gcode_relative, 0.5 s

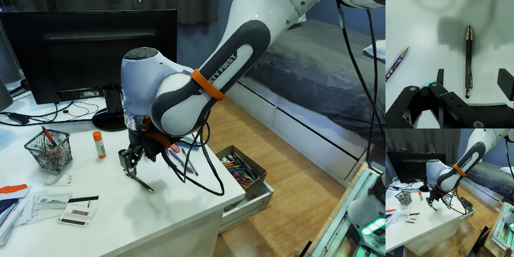R 537 381 82, 8 3 -100, -13 99 1, 70. Camera 111 608 579, 57 -56 -60, -67 -74 6

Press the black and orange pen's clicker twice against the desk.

G91 G1 X1.8 Y2.1 Z-15.1 A-0.1 B-1.0 C0.8 S70.0
